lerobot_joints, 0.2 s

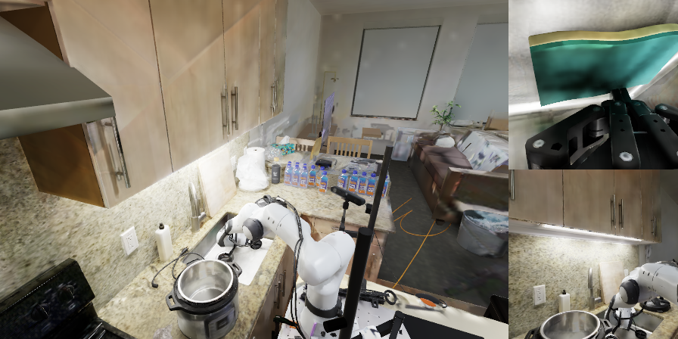R joints -27 81 -9 -68 36 192 11, 643 -529 23, 45 -53 -72, 89 35 29, 0. Camera -11 709 1081, 34 -86 -39, -93 -37 0
{"j1.pos": -27.3, "j2.pos": 80.8, "j3.pos": -8.8, "j4.pos": -68.0, "j5.pos": 36.1, "j6.pos": 192.5, "j7.pos": 11.5, "grip.pos": 0}

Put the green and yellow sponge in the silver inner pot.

{"j1.pos": -27.7, "j2.pos": 74.6, "j3.pos": -6.4, "j4.pos": -77.7, "j5.pos": 35.6, "j6.pos": 193.1, "j7.pos": 9.4, "grip.pos": 0}
